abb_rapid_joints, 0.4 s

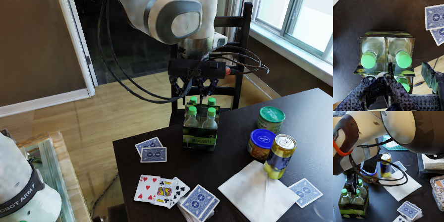R joints 5 8 -1 -136 0 144 -46, 503 36 190, -1 0 -100, -77 64 1, 46. Camera 162 -404 625, 37 66 -65, 85 -52 -4
MoveAbsJ [4.6,7.7,-0.6,-136.2,0.0,144.5,-45.6], vmax, fine, tool0;
g_MoveTo 46.1;

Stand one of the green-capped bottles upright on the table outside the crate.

MoveAbsJ [4.6,8.4,-0.6,-135.8,0.2,144.8,-46.0], vmax, fine, tool0;
g_MoveTo 46.3;
